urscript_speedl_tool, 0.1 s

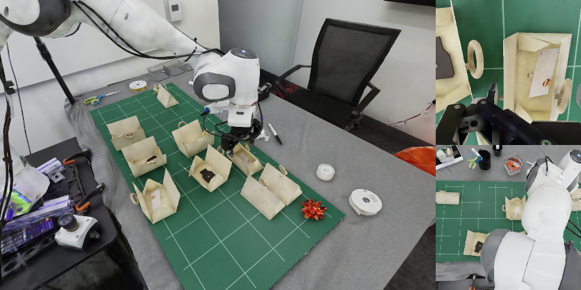R 52 555 571, 0 100 0, 84 0 55, 88. Camera 627, -4 68 74, 100 5 0

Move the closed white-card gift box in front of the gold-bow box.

speedl(in_tool([0.001, 0.005, -0.002, 0.00, 0.00, 0.00]), a=5)
rq_move(1)
